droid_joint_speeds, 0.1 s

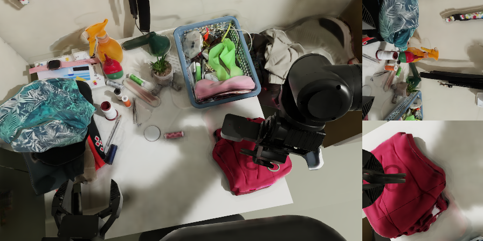R joints -96 -55 109 -131 -120 72 -38, 251 -199 111, -1 0 -100, 90 -43 -1, 15. L joints 71 9 6 -148 8 -3 -5, 264 218 184, 95 -18 -25, -18 -98 2, 94. Camera 157 29 820, 30 -6 -95, -18 -98 0

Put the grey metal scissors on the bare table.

[0.00, -0.01, 0.00, -0.01, -0.02, 0.00, -0.02, 1.00, 0.00, 0.00, 0.00, 0.00, 0.00, 0.00, 0.00, 0.00]
